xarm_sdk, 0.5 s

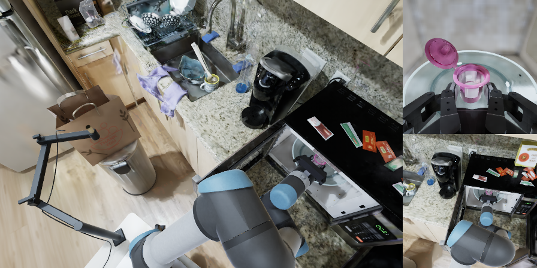R 718 -220 103, 90 -26 -35, -28 -96 0, 38. Camera 163 -30 917, 42 29 -86, 57 -82 0
arm.set_servo_cartesian([717.6, -220.5, 102.7, 179.3, -69.6, -15.6])
arm.set_gripper_position(379)

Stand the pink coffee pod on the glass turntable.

arm.set_servo_cartesian([723.4, -221.4, 87.7, 180.4, -68.8, -16.6])
arm.set_gripper_position(638)
